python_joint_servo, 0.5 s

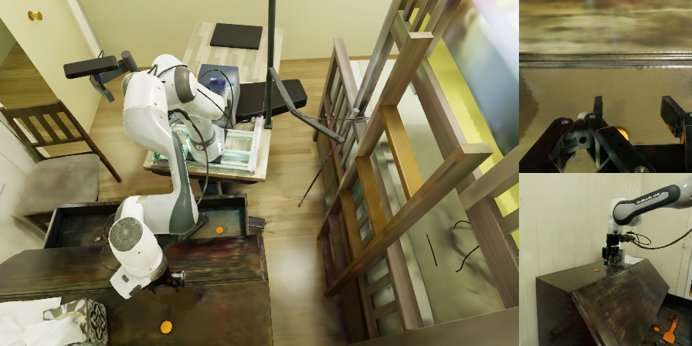R joints -9 23 19 -86 -8 116 1, 702 79 452, 13 2 -99, -19 98 0, 59. Camera 860 374 1408, -52 -7 -85, -12 99 0
arm.servo_j([-0.165, 0.398, 0.334, -1.509, -0.143, 2.019, 0.021])
arm.gripper.move(0.059)

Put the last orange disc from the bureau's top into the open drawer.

arm.servo_j([-0.054, 0.763, 0.297, -0.925, -0.213, 1.810, 0.016])
arm.gripper.move(0.058)
